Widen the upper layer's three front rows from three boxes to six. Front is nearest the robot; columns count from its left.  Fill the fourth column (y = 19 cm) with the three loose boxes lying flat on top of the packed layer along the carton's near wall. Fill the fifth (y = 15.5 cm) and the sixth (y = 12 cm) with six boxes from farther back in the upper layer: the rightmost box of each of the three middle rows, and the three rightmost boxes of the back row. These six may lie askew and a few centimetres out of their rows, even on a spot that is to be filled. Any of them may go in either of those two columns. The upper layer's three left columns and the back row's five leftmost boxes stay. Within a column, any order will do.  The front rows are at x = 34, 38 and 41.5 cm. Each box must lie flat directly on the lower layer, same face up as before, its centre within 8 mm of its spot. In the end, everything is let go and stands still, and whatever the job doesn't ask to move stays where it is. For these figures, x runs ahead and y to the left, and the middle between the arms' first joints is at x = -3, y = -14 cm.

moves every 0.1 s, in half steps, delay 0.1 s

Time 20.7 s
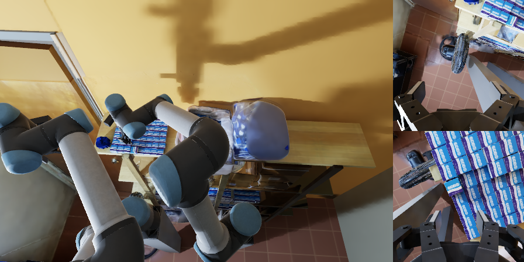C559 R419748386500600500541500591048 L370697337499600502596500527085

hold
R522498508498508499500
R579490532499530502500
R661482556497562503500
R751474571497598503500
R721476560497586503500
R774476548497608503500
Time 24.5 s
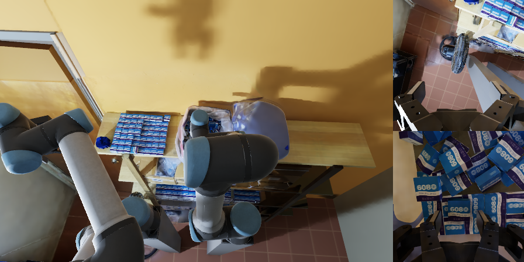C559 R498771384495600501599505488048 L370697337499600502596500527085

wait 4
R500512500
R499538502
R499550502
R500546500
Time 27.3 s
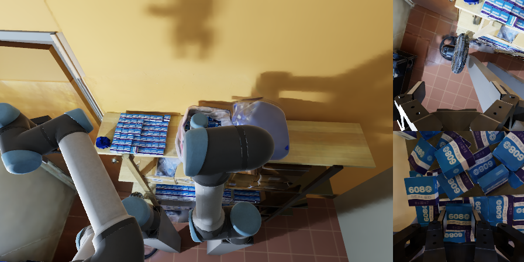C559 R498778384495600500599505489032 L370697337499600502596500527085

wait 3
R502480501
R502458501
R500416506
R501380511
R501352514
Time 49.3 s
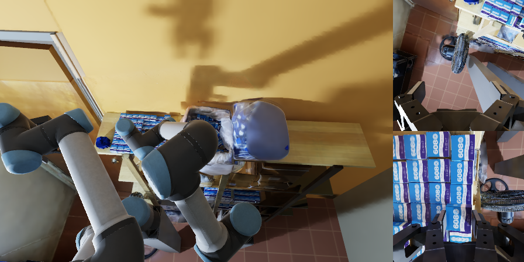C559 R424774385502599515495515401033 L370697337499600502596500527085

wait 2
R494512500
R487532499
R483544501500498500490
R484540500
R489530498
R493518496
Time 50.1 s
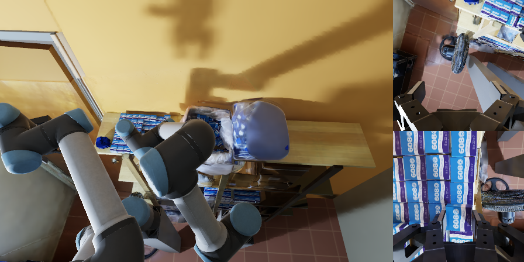C559 R423777386501599515495515401033 L370697337499600502596500527085

R495510496
R495506496
R498502496
hold
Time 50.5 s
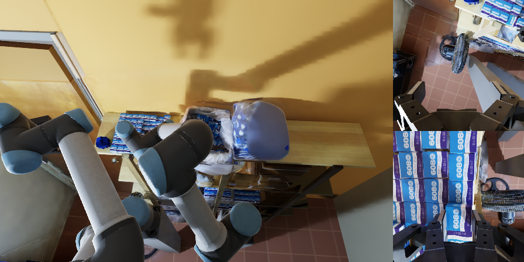C559 R422779386501599515496515401033 L370697337499600502596500527085

hold
hold
hold
R502498501500500500515
R502498501500500500515
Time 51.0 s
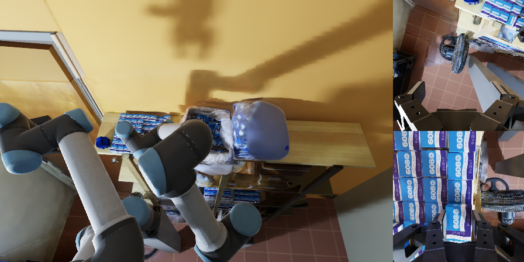C559 R422779385501599515496515401033 L370697337499600502596500527085

R502498501500500500515
R502498501500500500515
R502476501500500500515
R502454501
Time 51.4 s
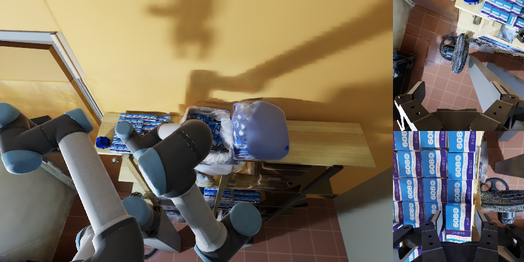C559 R422779385501599515496515401046 L370697337499600502596500527085

R502456501
R500464503
R500476503
R499486504
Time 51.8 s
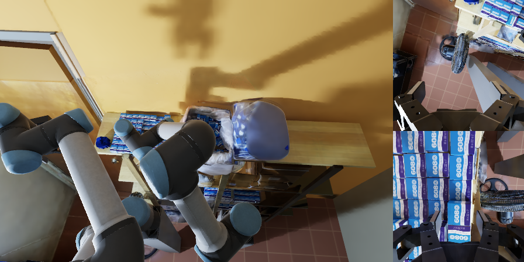C559 R422775385502599514496514401048 L370697337499600502596500527085

R499492504
R500498503
hold
R500504500
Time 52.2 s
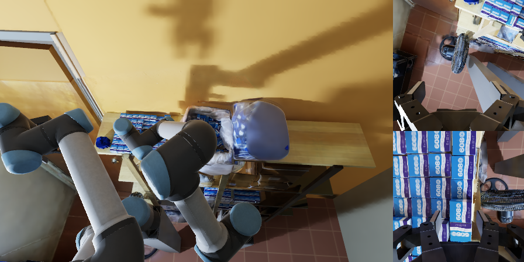C559 R422773385501599515496515401048 L370697337499600502596500527085

R500504500
R500504500
R500504500
R498504499
R500506497
R500506497
R501504498
R501504498
hold
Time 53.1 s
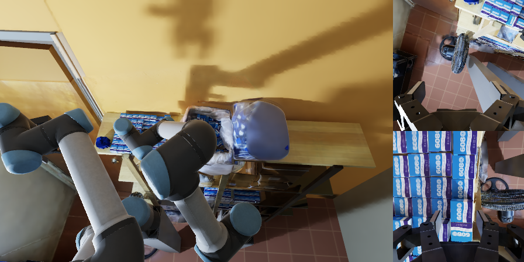C559 R422773386501599515496515401048 L370697337499600502596500527085

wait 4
R502500528499504504500
R511500606501516517500
R531500705503530530500
R559498794507542543500
R557496757507536538500
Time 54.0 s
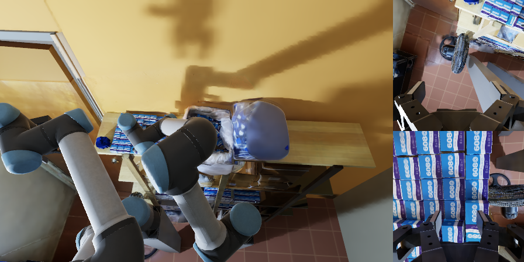C559 R423774396497599515490514402048 L370697337499600502596500527085

R579494768510538538500
R565494693508526528500
R562492663507522522500
R544494610505514515500
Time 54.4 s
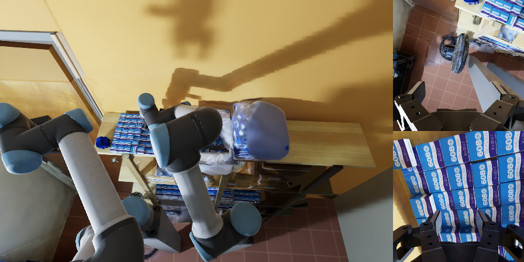C559 R431774426484597519473514405048 L370697337499600502596500527085

R529494570503510508500
R517496541503506505500
R509496524
R505496512
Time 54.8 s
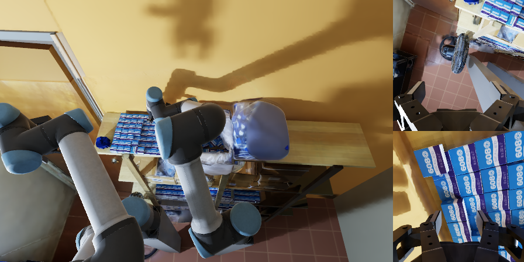C559 R435774436481596521468514406048 L370697337499600502596500527085

R502496507
R500496506
R500498503
hold
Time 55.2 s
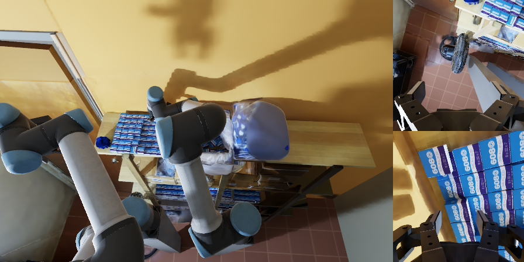C559 R436773437480596522467514407048 L370697337499600502596500527085

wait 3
R496512502
R491536508498496499500
R488548511
R489542509
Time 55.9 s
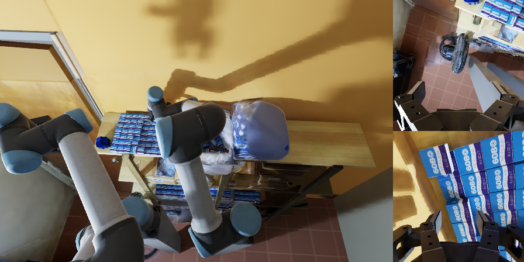C559 R436775438480596522467515407048 L370697337499600502596500527085

R490530505
R493518502
R493508499
R494504498
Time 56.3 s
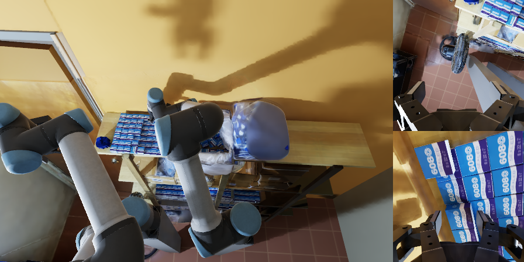C559 R435779439480596521468514406048 L370697337499600502596500527085

R497500497
hold
hold
hold
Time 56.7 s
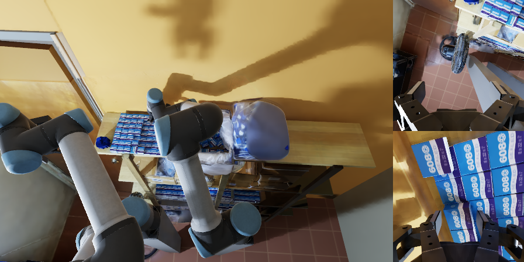C559 R434780439480596521468514406048 L370697337499600502596500527085

hold
hold
hold
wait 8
R500500500500500500460
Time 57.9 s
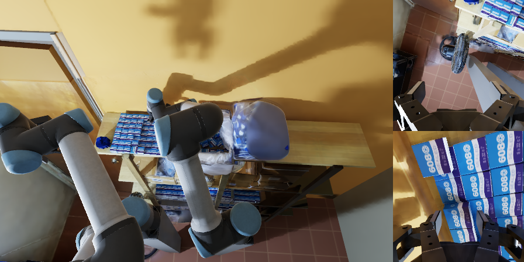C559 R434779439480596521468514406048 L370697337499600502596500527085

R500500500500500500460
R500500500500500500460
hold
R500500500500500500460
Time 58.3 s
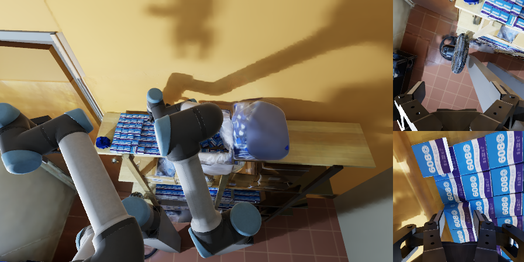C559 R434779439480596521468514406036 L370697337499600502596500527085

R500500500500500500467
R500474494500500500467
R499448489500500500467
R499450489
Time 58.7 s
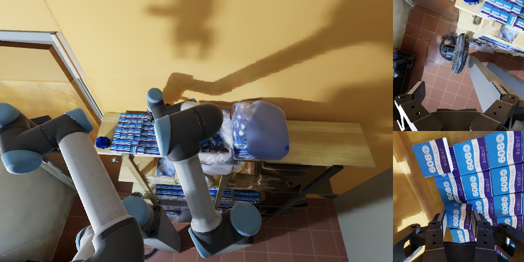C559 R434779439480596521468514406033 L370697337499600502596500527085

R499460492
R498476493
R497488495
R498494496
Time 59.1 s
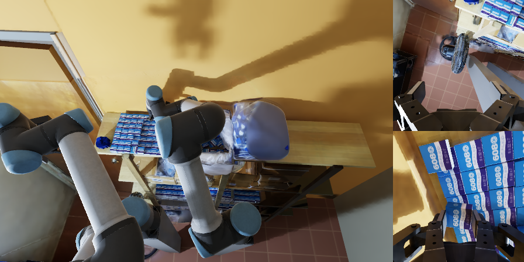C559 R435773438480596521468514406033 L370697337499600502596500527085

R497498497
R497500497
hold
hold
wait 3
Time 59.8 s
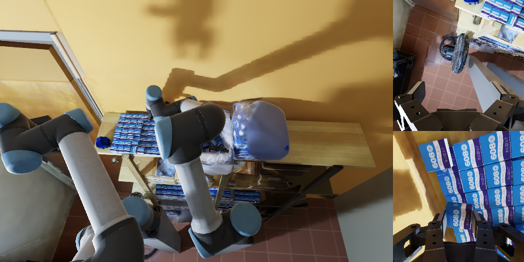C559 R434773437480596521468514406033 L370697337499600502596500527085

R496500478
R488502420500498500490
R481502340500494500490
R481500260502492501490
R487500290502492501490
R498500259502492501490
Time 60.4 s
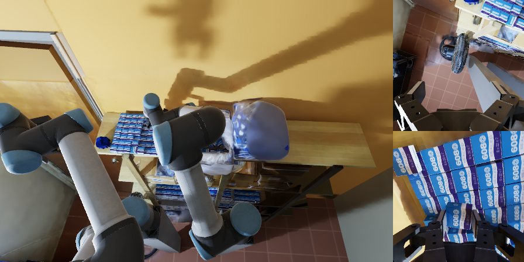C559 R432773421480596521470514406033 L370697337499600502596500527085

R510500261502492501490
R516500291501494498490
R515498346
R512498404
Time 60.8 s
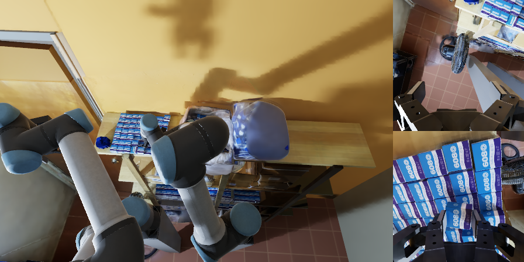C559 R432774394479596520473514405033 L370697337499600502596500527085

R507498450
R503498476
R501498490
hold
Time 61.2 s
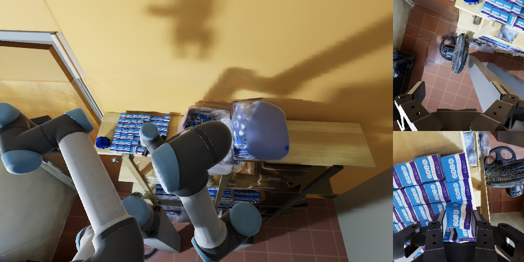C559 R434774385480596520474515405033 L370697337499600502596500527085

hold
R499500504
R499500504
R499500504
R499500504
R499500504
hold
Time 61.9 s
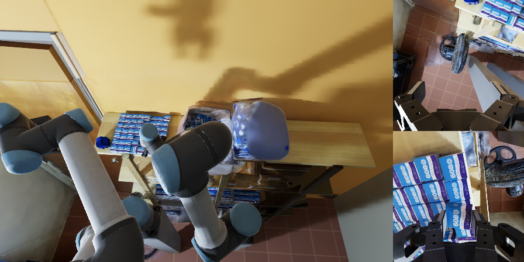C559 R433773384479596521474515405033 L370697337499600502596500527085

hold
R503504500
R503504500
R503504500
R501504498
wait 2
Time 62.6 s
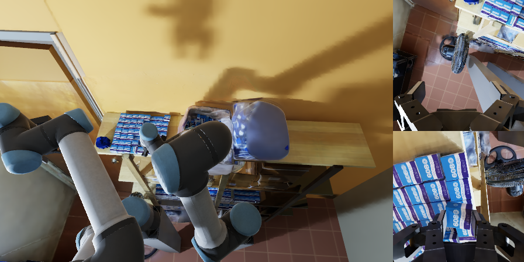C559 R433773385479596521474515405033 L370697337499600502596500527085

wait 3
R500500500500492500490
R500504500501472496490
R498508499501454493490
R500508500502450491490
R499506502501460493490
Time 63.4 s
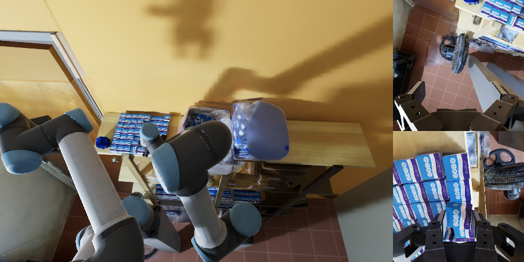C559 R433774385479596519483515403033 L370697337499600502596500527085

R499504502501474496490
R499502502500486497490
R499500502500492500490
hold
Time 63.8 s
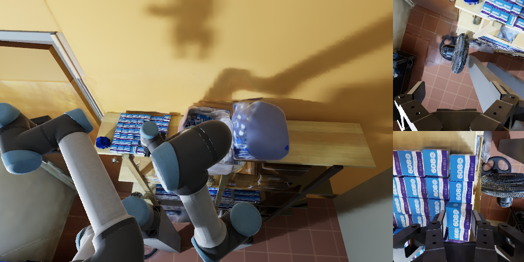C559 R433775384479596516497516401033 L370697337499600502596500527085

hold
hold
hold
hold
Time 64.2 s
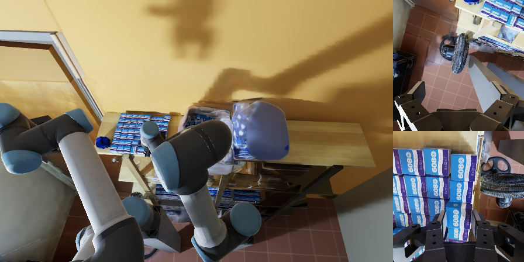C559 R433775384478596516498516401033 L370697337499600502596500527085

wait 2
R497508500
R490522502
R486530501
R486526501
R490520499
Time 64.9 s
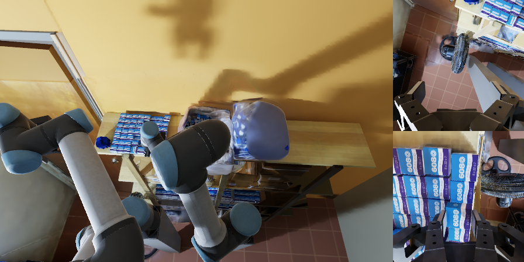C559 R433776385478596516498516401033 L370697337499600502596500527085

R493510499
R494506498
R497502497
R497502497
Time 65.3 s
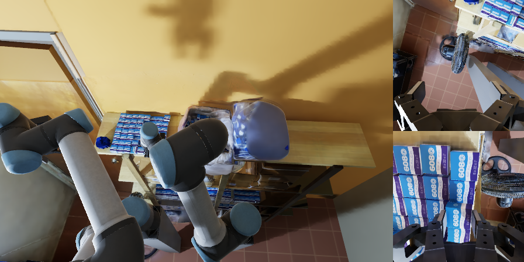C559 R432778385478596516498516401033 L370697337499600502596500527085

R497500497
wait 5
R500500500500500500515
R500500500500500500515
R500500500500500500515
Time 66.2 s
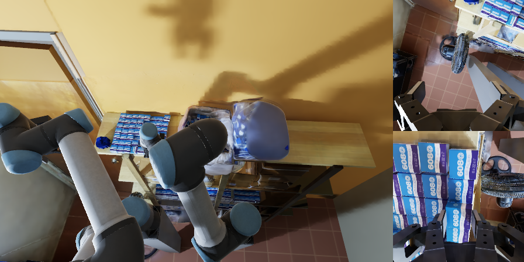C559 R431778385478596516498516401033 L370697337499600502596500527085

R500500500500500500515
R500478500500500500515
R500456500
R500456500
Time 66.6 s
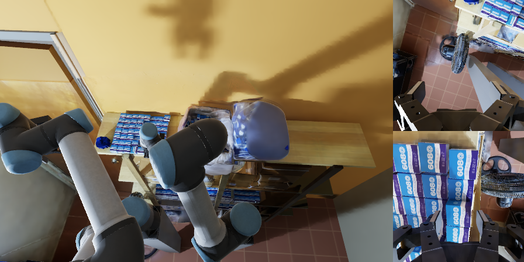C559 R431778385478596516498516401048 L370697337499600502596500527085

R500462500
R500474500
R500484500
R502490501
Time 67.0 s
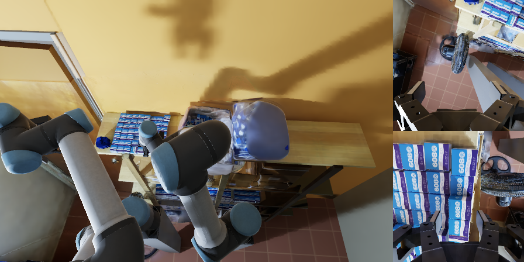C559 R431774385479596516498516401048 L370697337499600502596500527085

R500496503
hold
hold
R500504500
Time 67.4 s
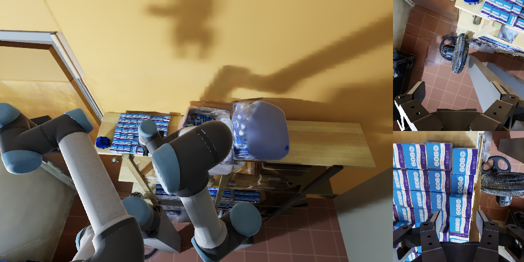C559 R431772385478596516498516401048 L370697337499600502596500527085

R500506500
R500506500
R500506500
R501506498
R501504498
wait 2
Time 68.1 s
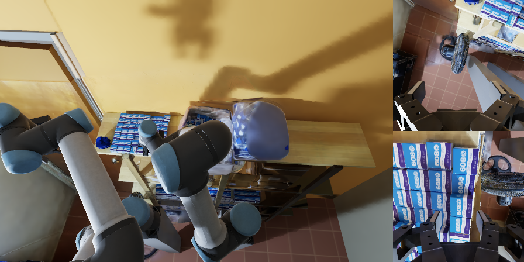C559 R431773385478596516498516401048 L370697337499600502596500527085

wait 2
R500500500
R495500506501494498500
R487498512504484498500
R479498521505472497500
R469496529510460495500
R460496537512450495500
R451496544515440495500
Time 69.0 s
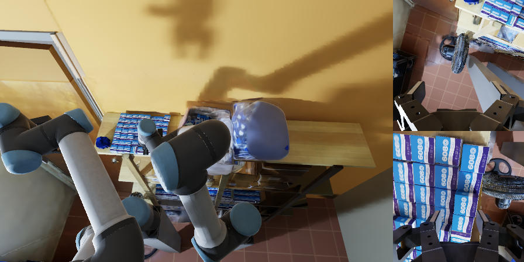C559 R430773387478596516508518402048 L370697337499600502596500527085

R444494549518430495500
R437494554519422493500
R433494556521416494500
R430494559522412493500
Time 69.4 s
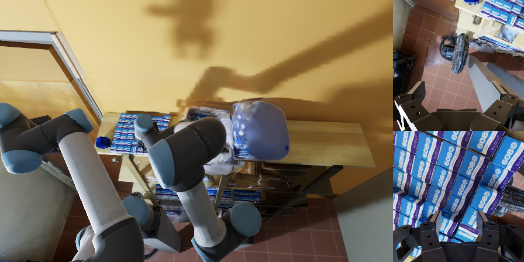C559 R424772393476596516534524409048 L370697337499600502596500527085

R429494560525410493500
R427494559525408493500
R427494559525410493500
R430494556525412493500
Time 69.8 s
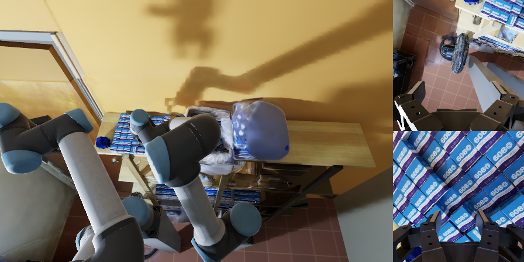C559 R416772400473595516565531431048 L370697337499600502596500527085

R433496553527414494500
R437496548525420493500
R441496544524426494500
R447496539521434494500
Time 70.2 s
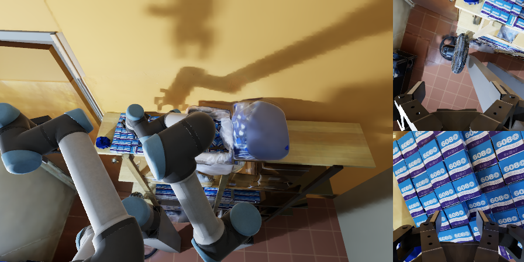C559 R408772407470594516586534461048 L370697337499600502596500527085

R454496531520444496500
R462496525515454498500
R471498518513466498500
R479498511507478498500
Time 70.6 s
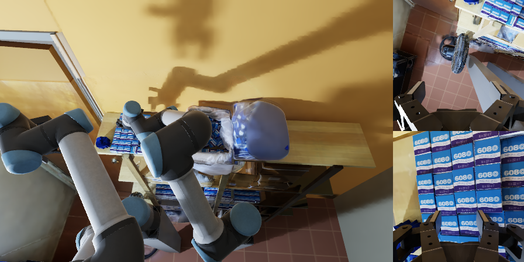C559 R403771411468593516593534486048 L370697337499600502596500527085

R488498505504488498500
R490498502501494498500
R493498499
R494498498
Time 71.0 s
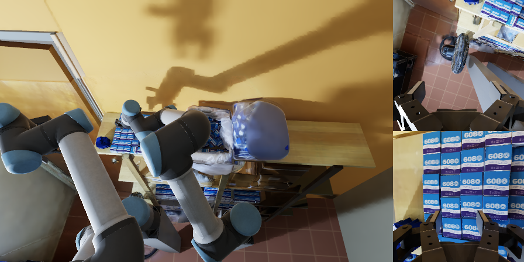C559 R402771412468593516594534493048 L370697337499600502596500527085

R496498499
hold
hold
hold
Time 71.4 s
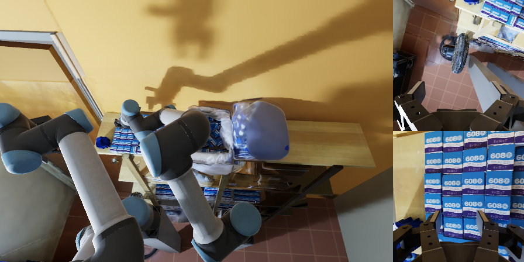C559 R401771412468593516594534494048 L370697337499600502596500527085

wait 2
R502510510
R503524527
R504532535
R504528532
R505520525
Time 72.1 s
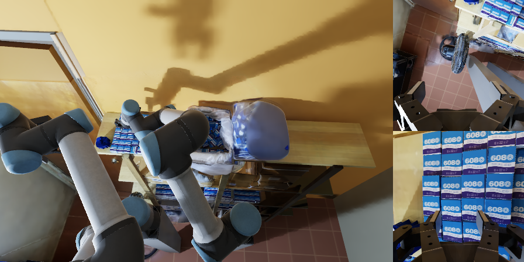C559 R401773414468593516594533494048 L370697337499600502596500527085

R504512517
R504504511
R502502507
R502498504
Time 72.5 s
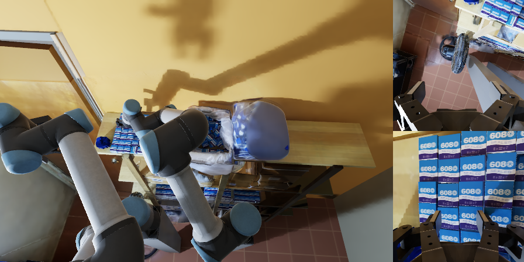C559 R401775416468593516594533494048 L370697337499600502596500527085

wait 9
R501502498
R501506498
R503508500
R503506500
R511506499
